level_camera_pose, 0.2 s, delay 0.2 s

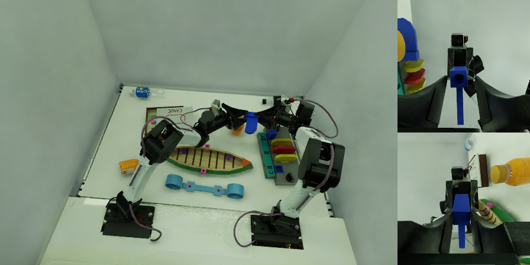R 285 735 596, -79 19 58, 16 98 -11, 28. L 227 742 602, 87 -11 48, -17 -98 9, 49. Camera 944, 2 83 56, 100 -2 0
R571684399421519558516598489028 L557686401587489548483402509049

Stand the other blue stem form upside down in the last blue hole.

R580678385442546567551585486000 L546688402587490549483402510050
